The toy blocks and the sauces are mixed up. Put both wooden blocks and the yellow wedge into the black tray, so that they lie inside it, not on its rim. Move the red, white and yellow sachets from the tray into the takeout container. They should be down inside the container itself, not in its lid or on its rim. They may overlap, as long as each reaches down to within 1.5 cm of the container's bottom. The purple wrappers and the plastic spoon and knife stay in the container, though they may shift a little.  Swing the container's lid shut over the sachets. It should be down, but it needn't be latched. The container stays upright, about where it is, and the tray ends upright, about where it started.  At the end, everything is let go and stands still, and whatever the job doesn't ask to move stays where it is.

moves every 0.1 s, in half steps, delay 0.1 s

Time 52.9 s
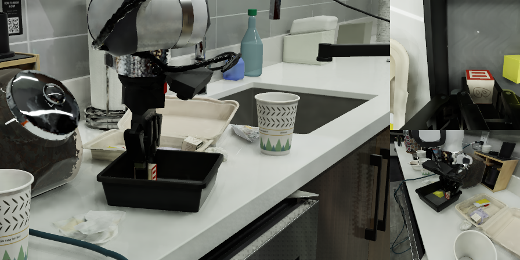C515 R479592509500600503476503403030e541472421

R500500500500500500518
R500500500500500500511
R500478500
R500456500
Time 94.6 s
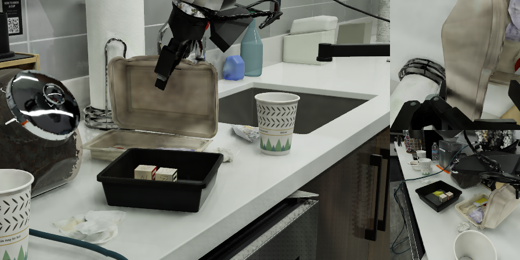C515 R485562568471586541462529412078e535485429

R492502439515500490500
R496504435515500488500
R498506431516502486500
R500510428517504484500
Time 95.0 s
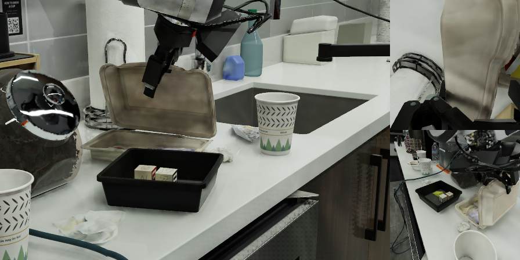C515 R481564561474584547464537414078e531483421

R497516424518504483500
R498526427522504480500
R500534432525506479500
R510544455526506477500
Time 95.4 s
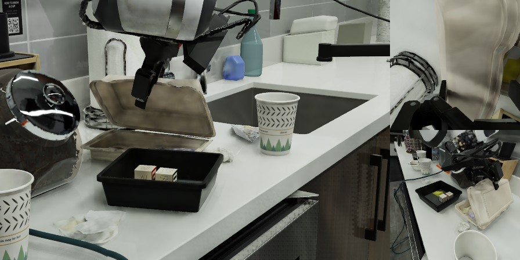C515 R477567551481582554466546418078e526482413

R517550480528506476500
R521550495527506478500
R520546501526506480500
R514534496523504483500
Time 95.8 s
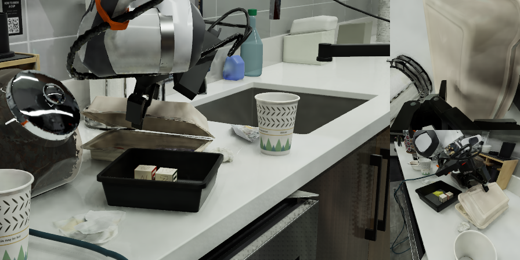C515 R477575546490578562468556424078e519486406

R506524492522504484500
R502506483517502489500
R499494477514500491500
R505462473511500492500
